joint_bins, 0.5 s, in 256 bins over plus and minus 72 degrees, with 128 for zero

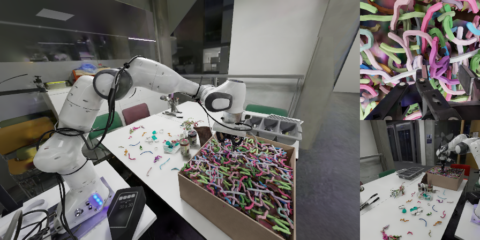R joints -27 37 -17 -80 12 115 -55, 558 -452 216, 0 1 -100, -18 98 1, 43. Camera 6 -647 641, 66 63 -41, 66 -74 -7

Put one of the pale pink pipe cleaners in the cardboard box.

146 98 129 90 119 138 147 123
